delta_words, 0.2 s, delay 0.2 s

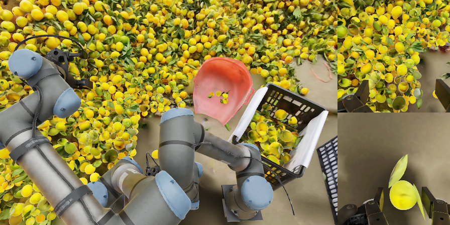R -84 1200 294, -36 93 -9, -22 1 98, 53. L -363 631 525, 1 88 47, 100 -2 3, 87. Camera 1239, 0 84 55, 100 0 0

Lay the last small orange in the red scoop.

R left 1 up 3 tipaway 0 close 20
